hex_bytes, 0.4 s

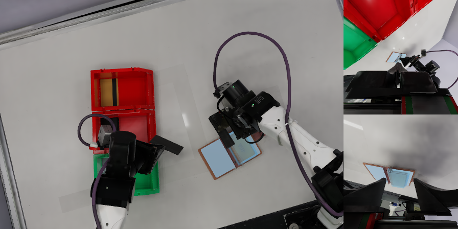R 200 1132 60, -13 99 -10, 85 17 50, 86. L -32 1015 20, 29 85 44, 29 -52 80, 0. Camera 1162, 0 99 11, 100 0 0

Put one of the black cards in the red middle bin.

80580680180A80380700FA248137D08E1952678FFF
